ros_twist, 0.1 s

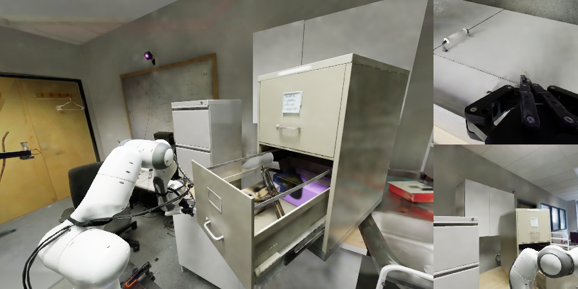R 603 192 -90, 42 -29 -86, -12 92 -37, 0. Camera -86 -492 638, 81 53 -24, 54 -84 -5

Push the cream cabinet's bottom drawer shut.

twist: {linear: {x: -0.189, y: -0.015, z: 0.118}, angular: {x: 0.14, y: 0.22, z: -0.22}}
gripper: {position: 0.000}
